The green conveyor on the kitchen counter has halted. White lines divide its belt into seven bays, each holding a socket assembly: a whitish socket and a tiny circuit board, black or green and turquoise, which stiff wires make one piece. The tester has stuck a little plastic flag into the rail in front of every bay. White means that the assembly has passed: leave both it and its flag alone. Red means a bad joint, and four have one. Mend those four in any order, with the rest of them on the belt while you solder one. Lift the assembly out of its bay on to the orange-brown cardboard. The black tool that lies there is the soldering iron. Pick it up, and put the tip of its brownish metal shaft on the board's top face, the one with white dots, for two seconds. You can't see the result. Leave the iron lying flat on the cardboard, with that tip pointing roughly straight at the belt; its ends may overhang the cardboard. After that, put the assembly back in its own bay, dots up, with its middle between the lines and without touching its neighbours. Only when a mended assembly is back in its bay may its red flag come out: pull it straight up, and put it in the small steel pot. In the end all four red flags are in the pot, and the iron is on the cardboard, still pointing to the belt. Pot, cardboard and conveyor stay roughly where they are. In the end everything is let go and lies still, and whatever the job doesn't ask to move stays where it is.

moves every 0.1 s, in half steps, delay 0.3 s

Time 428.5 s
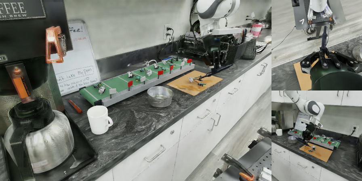C530 R597577426516589457407500464020e629465355

hold
hold
hold
hold
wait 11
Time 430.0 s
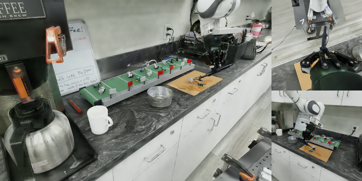C530 R598576426516589457407500464020e629465355

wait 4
R508502499
R516502496500500498490
R517504493
R515506492498500498490
R511508492
R509508493
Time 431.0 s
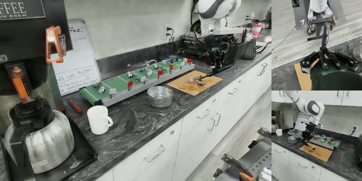C530 R599577425516588456406500465020e629465354

R507508493498498498490
R507508493
R507508493
R507508491498498498490
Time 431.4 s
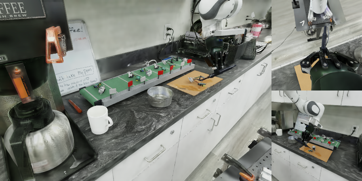C530 R600578423517588455406500465020e630465354

R507508493
R507508493
R507508493498498498490
R507508493
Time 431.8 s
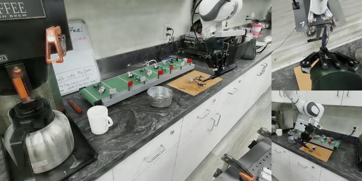C530 R601579422517587454406500465020e630465354

R509508493
R509508493498498498490
R509508491
R509508493498498498490
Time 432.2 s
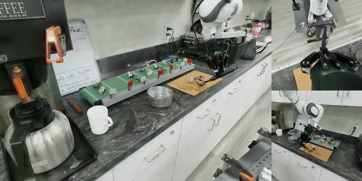C530 R601580420518586453406500465020e630464354

R500500500500500500490
R500500500
hold
hold
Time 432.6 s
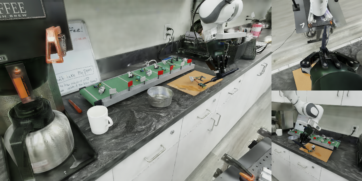C530 R601580419518586452406500465020e630464354

R500502500
R502502498
R502502498
R501502496
R502504498
R500504498
R500504498
R500504498
R500506498498500500490
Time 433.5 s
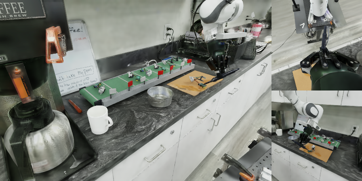C530 R602580418518586452406500465020e630464353

R500506498
R500506498
R500506498
R500506498
R500506498
R500506498
R500506498
R500506498
R500504498
hold
R498502500
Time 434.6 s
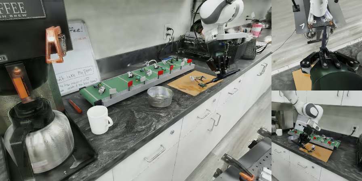C530 R602581418518586452406500465020e630464353

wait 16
R500474502
R500448502
R509420517510494503490
R520396527519488507490
